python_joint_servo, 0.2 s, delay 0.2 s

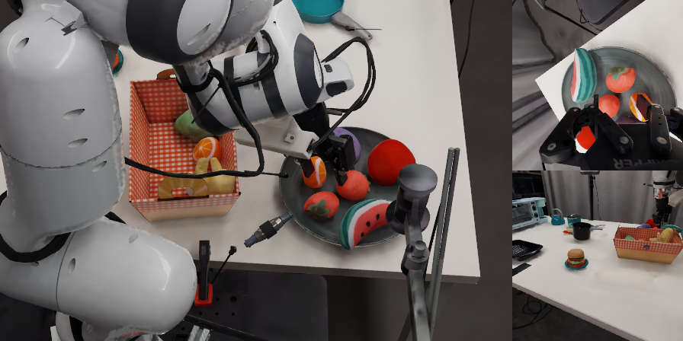R joints -16 11 -20 -146 -42 153 35, 333 -297 88, -18 -32 -93, 50 79 -37, 63. Camera -388 -197 1107, 58 1 -81, 2 -100 0
arm.servo_j([-0.284, 0.196, -0.344, -2.554, -0.738, 2.669, 0.618])
arm.gripper.move(0.063)

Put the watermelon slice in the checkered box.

arm.servo_j([-0.419, 0.159, -0.376, -2.392, -0.191, 2.406, 0.235])
arm.gripper.move(0.072)
